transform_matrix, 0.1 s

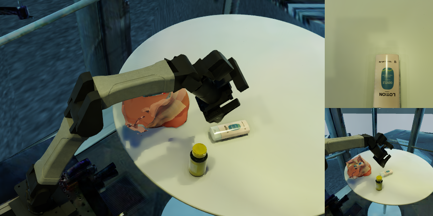R 511 -149 133, 61 -12 -79, -38 -91 -15, 61. Camera -128 -673 1093, 42 50 -76, 77 -64 1
matrix: 0.700 -0.377 0.606 0.511 -0.387 -0.914 -0.121 -0.149 0.599 -0.150 -0.786 0.133; gripper: 0.061

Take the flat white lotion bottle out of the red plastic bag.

done
